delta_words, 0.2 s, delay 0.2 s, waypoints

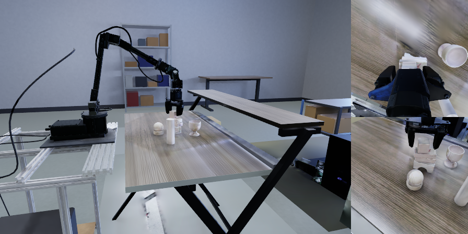R -6 196 893, 0 100 0, 71 0 -70, 56. Camera 283, 0 24 97, 100 0 0

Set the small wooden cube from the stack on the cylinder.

R down 5 tipaway 0 close 43
